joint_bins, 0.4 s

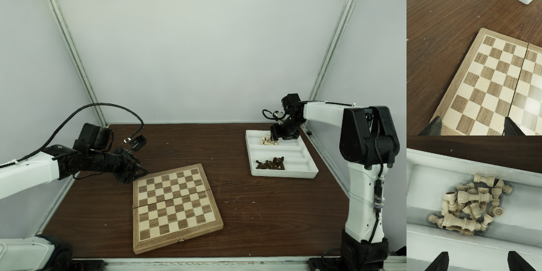R joints 6 121 97 -40 -1 -1, 505 -342 83, 43 5 -90, 12 -99 0, 61. L joints -23 65 43 -25 20 20, 269 221 155, 45 -57 -69, -78 -63 1, 60. Camera -177 6 656, 78 0 -63, -1 -100 -1

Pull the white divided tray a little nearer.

128 128 128 128 128 128 163 129 128 128 129 131 129 163
